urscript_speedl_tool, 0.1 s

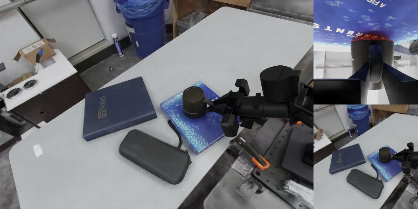R 130 420 289, -76 48 44, -50 0 -87, 12. Camera 516, -11 80 59, 99 14 0

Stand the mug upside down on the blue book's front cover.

speedl(in_tool([0.017, 0.004, -0.001, 0.00, 0.00, 0.00]), a=5)
rq_move(255)
